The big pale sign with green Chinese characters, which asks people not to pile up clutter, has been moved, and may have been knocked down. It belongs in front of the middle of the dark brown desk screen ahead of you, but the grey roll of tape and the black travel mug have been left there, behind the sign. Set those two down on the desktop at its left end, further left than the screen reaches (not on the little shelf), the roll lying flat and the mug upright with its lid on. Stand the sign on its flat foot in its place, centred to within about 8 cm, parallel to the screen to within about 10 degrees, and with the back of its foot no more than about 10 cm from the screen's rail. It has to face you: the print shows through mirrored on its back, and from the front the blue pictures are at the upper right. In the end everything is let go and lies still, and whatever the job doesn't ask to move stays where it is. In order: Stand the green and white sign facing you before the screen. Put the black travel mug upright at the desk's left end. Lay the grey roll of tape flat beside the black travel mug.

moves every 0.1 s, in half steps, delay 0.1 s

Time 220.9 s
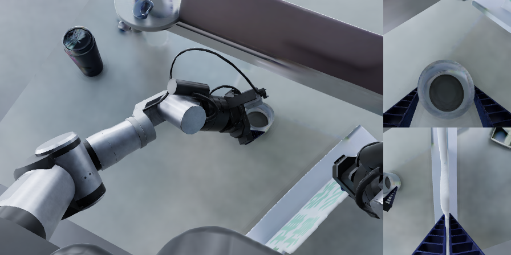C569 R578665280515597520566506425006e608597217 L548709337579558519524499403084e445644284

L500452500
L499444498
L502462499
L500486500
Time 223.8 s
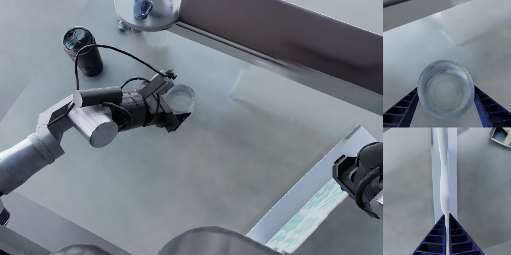C569 R578665280515597520566506425006e608597217 L492701346568558545556499417084e403639268

L432496510500484500490
L431498508500486500490
L430496510502486499490
L431498508500484500490
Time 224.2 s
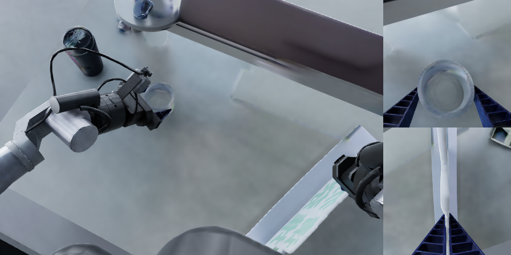C569 R578665280515597520566506425006e608597217 L478700348562558552564500423084e397636262

L431498508500484500490
L432498510500484500490
L431500508500484500490
L431498508502484499490
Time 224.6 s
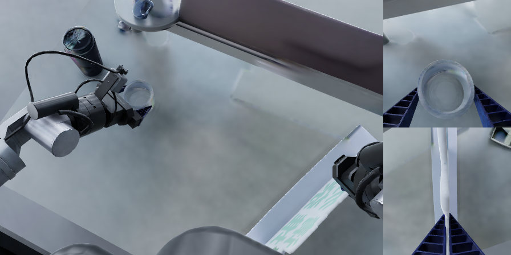C569 R578665280515597520566506425006e608597217 L464700350556559559573499431084e392633257

L431498508500482500490
L431500508500482500490
L432500505500484500490
L429502504499484498490
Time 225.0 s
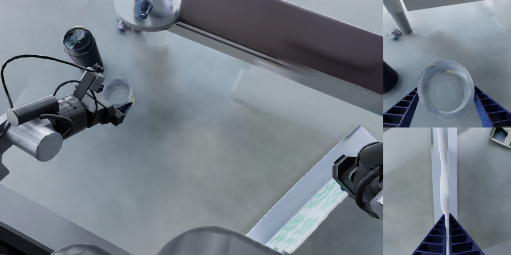C569 R578665280515597520566506425006e608597217 L450700351549558565580500440084e389631252

L428500507500482500490
L428502507500482500490
L430504506500482500490
L427504505500482500490
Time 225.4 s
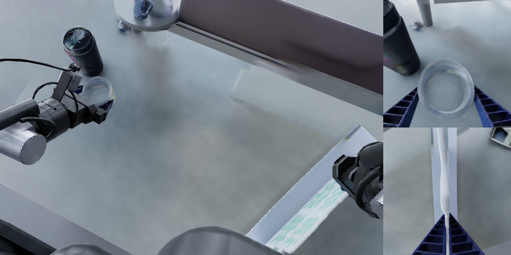C569 R578665280515597520566506425006e608597217 L436700352541558570587499450084e387629247

L429504504502482499490
L427506503500482500490
L431514503500482500490
L434520504500482500490
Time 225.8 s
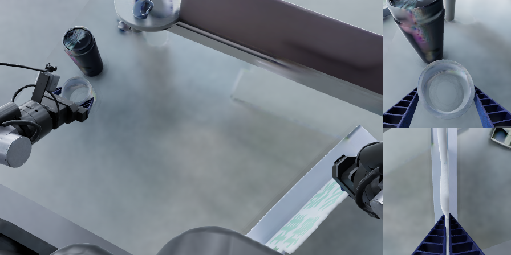C569 R578665280515597520566506425006e608597217 L421701353532558575592500461084e386628244

L461536501500490500490
L483542501
L499534498
L500520500
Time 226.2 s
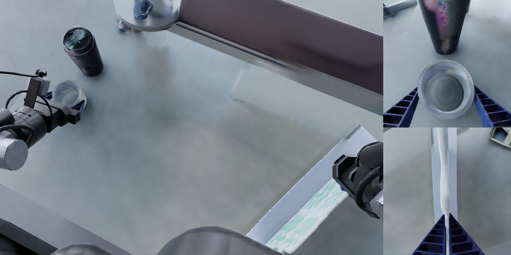C569 R578665280515597520566506425006e608597217 L414708353527558577594500467084e386628245

L502508504499500498520
L501502502500500500520
L501500502500500500517e506510493
hold
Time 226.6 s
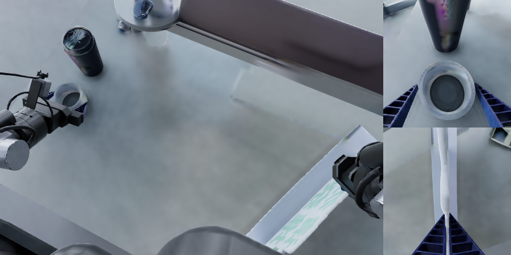C569 R578665280515597520566506425006e608597217 L414709354527558577594500467101e386628247

hold
hold
hold
L496478482
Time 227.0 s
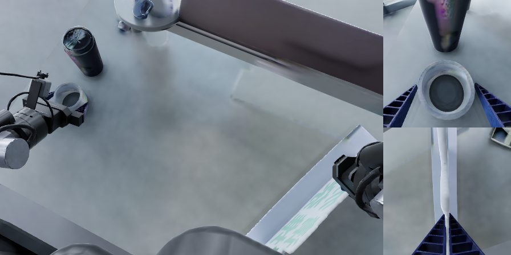C569 R578665280515597520566506425006e608597217 L414709354527558576594499467102e386628245

L488458464
L480448452
L481446449
L484448450
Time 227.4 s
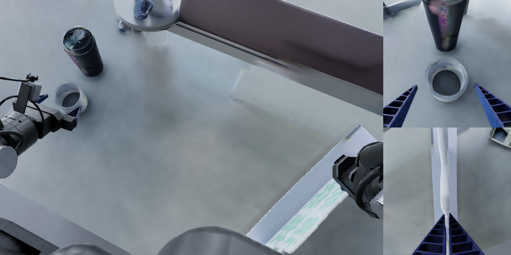C569 R578665280515597520566506425006e608597217 L412701347527558577594499467102e384624237

L484448452
L490470469
L495492489
hold
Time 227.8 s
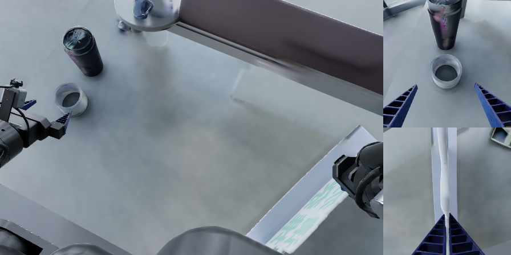C569 R578665280515597520566506425006e608597217 L409693339527558577594499467102e381618229

hold
hold
hold
R497496508498514505495
R493492514495528509495
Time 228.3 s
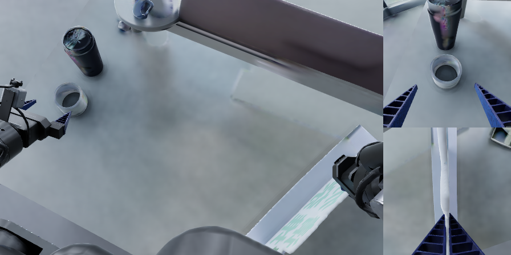C569 R578665280515597520564506424006e608597218 L409693339527558577594499467102e381617229

R494486525496536511495
R494484529498536510495
R497486537499538507495e488482532
R497486541501538506495e486478533
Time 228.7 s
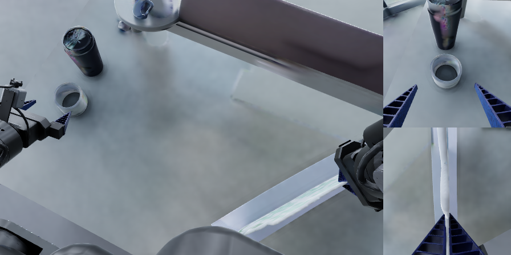C569 R576663284512598513543507410006e605597223 L409693339527558577594499467102e381617229

R499490547503538503495
R498494547505538502495
R499496551504536500495
R502498552504536498495
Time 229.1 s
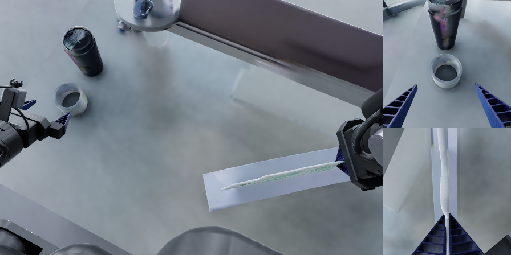C569 R575662293513598512516510402006e601595231 L409693339527558577594499467102e381617229

R500502557503538497495e465486549
R500506562502538495495e457484555
R500510566502536490495
R498514567499536489495
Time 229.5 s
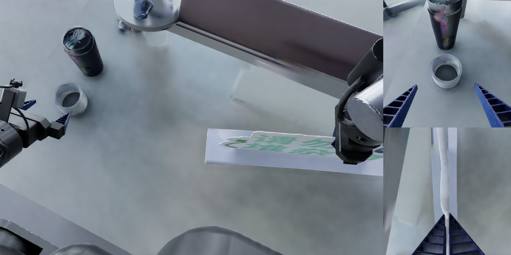C569 R575663305519598510489512401006e593594241 L409693339527558577594499467102e381617229

R495516560498536490495
R496514553497532493495
R499510536497522495495
R501512526499518498495
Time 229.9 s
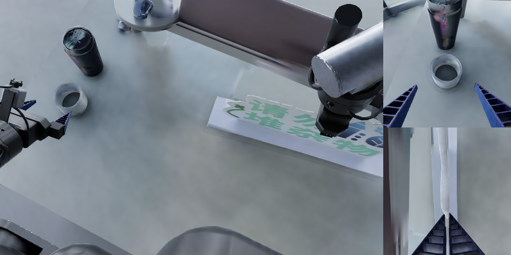C569 R573666317526596503468512406006e579595253 L409693339527558577594499467102e381617229

R500516524500516500495
R498516521499514498495
R500512515499512498495
R502506510500508500495
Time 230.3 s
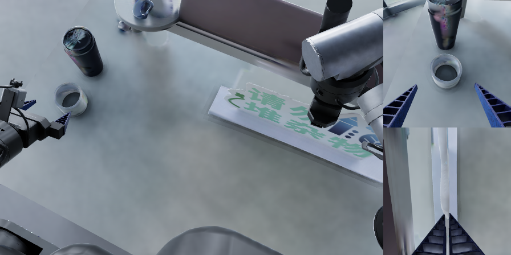C569 R572670321527596500458511410006e570596257 L409693339527558577594499467102e381617229

R505506506
R504508505e493492503
R504510505e493494503
R509508505
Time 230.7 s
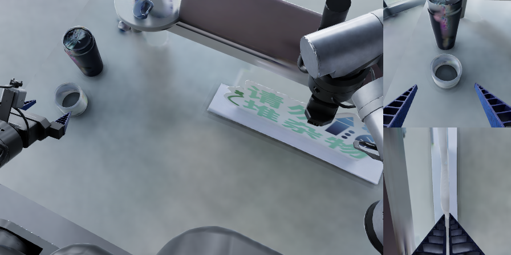C569 R571672322526597499456511411006e567596258 L409693339527558577594499467102e381617229

R507508506
R502510504
R504506500
R504502500
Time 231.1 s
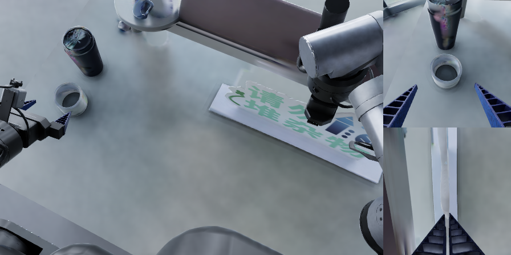C569 R572673323526596499456511411006e566596259 L409693339527558577594499467102e381617229

hold
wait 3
R502500499499500498540
R502500499500500500540
R500500500500500500537
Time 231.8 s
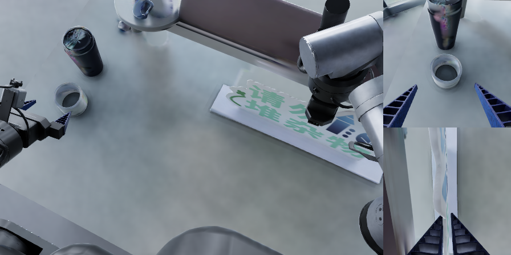C569 R573673323527596499456511411024e566596259 L409693339527558577594499467102e381617229

R500500500500500500518
R500500500500500500506
hold
hold
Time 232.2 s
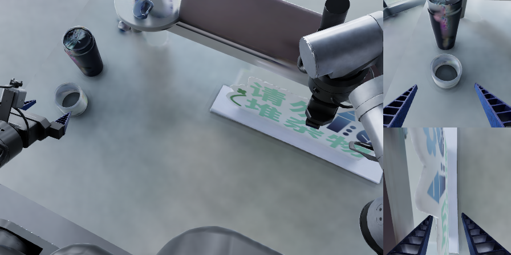C569 R573673323527596499456512411052e566595259 L409693339527558577594499467102e381617229

hold
R491470500
R483442501
R477422502504500498500
R475420498
R472420493509498496500
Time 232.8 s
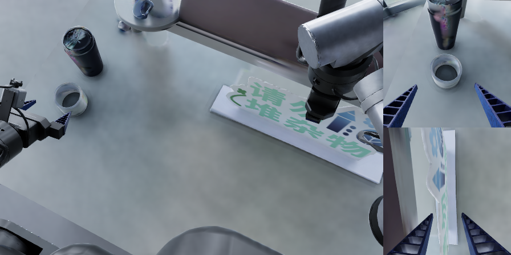C569 R569662322528596499456512411052e568591259 L409693339527558577594499467102e381617229

R471420489515498493500
R470426483516496492500
R468430484516496492500
R482458491509498496500e513464490
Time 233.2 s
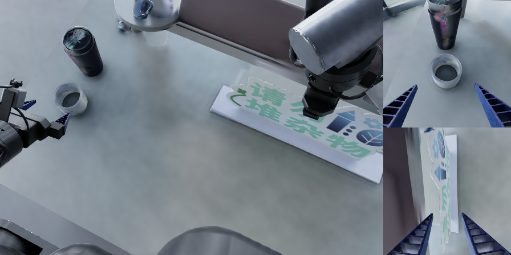C569 R564647320532594509456523413052e574584256 L409693339527558577594499467102e381617229

R493484499e503476497
R506498499
hold
hold
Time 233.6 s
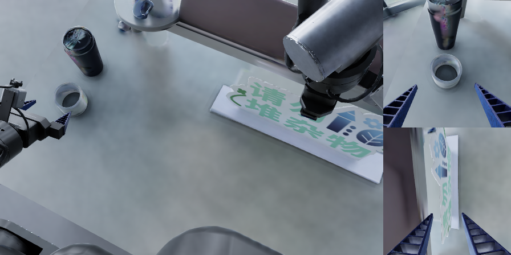C569 R562643319533594511457525413052e575580255 L409693339527558577594499467102e381617229

hold
hold
hold
hold
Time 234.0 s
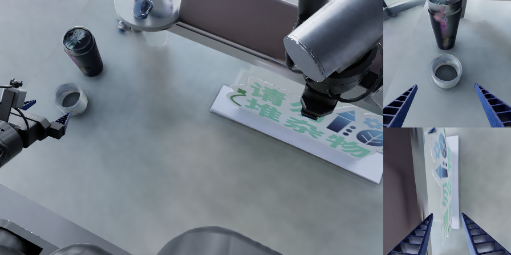C569 R562643319533594511457525413052e575580255 L409693339527558577594499467102e381617229

hold
hold
hold
hold
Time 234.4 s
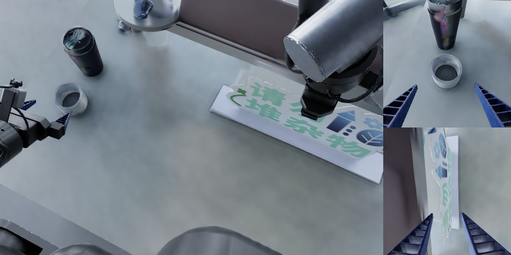C569 R562643319533594511457525413052e575580255 L409693339527558577594499467102e381617229

hold
hold
hold
hold
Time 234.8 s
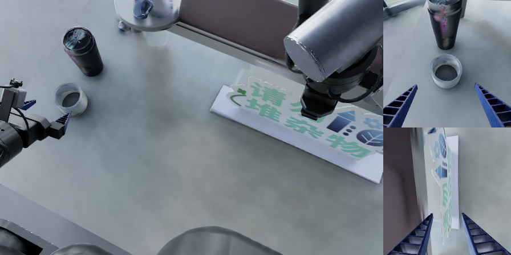C569 R562643319533594511457525413052e575580255 L409693339527558577594499467102e381617229

done
